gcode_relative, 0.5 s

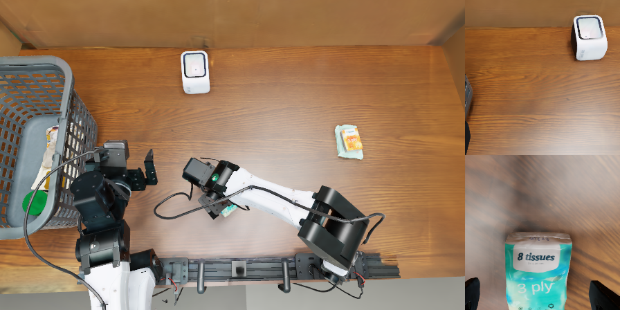R 191 54 50, 2 3 -100, 62 -79 -1, 77. L 274 272 231, 90 1 -43, 1 -100 0, 98. Camera 37 40 896, 32 -3 -95, -3 -100 2

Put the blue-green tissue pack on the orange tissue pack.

T1 G91 G1 X0.1 Y-0.6 Z-6.8 A0.2 B-0.2 C0.0 S72.6
T2 G91 G1 X0.0 Y0.0 Z0.0 A0.0 B0.0 C0.0 S99.2
